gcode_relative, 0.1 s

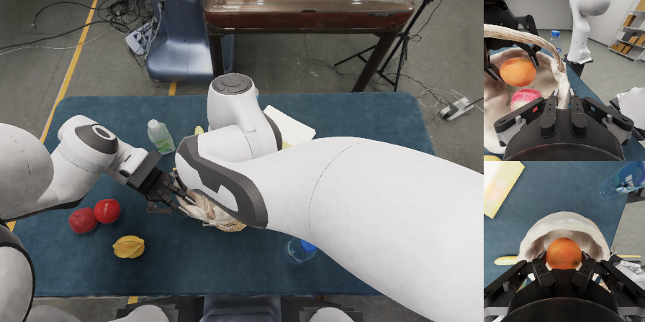R 387 31 174, -15 9 -99, -99 -10 14, 70. L 312 137 164, -42 -74 -52, -90 43 11, 21. Camera 131 -24 854, 41 2 -91, 1 -100 -2

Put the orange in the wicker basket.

T1 G91 G1 X-0.3 Y0.0 Z-3.2 A0.0 B0.0 C0.0 S30.4
T2 G91 G1 X0.0 Y0.0 Z0.0 A0.0 B0.0 C0.0 S0.0
